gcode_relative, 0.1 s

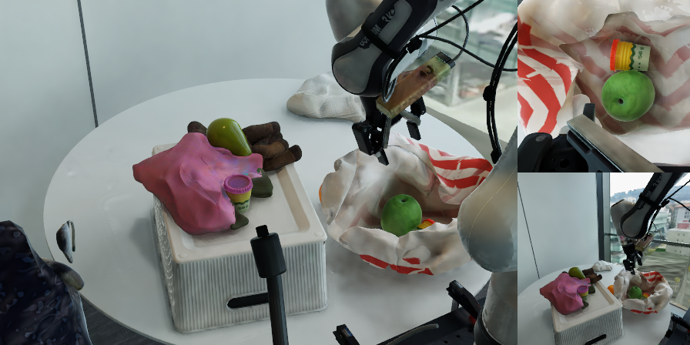R 447 -112 237, -13 -34 -93, -16 94 -31, 77. Camera -501 641 1017, 73 -36 -57, -44 -90 0

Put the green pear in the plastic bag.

G91 G1 X10.4 Y11.2 Z7.6 A2.2 B-1.0 C2.1 S76.8
